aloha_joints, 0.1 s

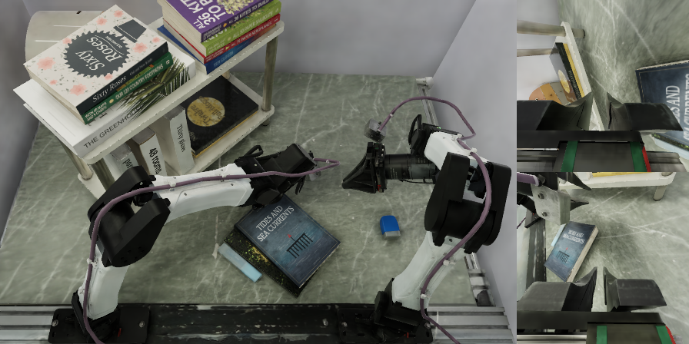R joints -15 107 67 -61 -66 -82, 314 -243 99, 17 90 -39, 90 -31 -31, 9. L joints -57 116 86 -27 -36 28, 343 -23 104, 73 -6 -68, -66 -30 -69, 23. Camera -180 6 957, 52 -4 -86, -1 -100 4
[-1.000, 2.025, 1.495, -0.466, -0.632, 0.493, 0.27, -0.258, 1.859, 1.176, -1.069, -1.150, -1.424, 0.11]

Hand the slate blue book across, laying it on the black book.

[-1.057, 1.935, 1.365, -0.408, -0.584, 0.505, 0.20, -0.220, 1.938, 1.252, -1.155, -1.093, -1.321, 0.00]
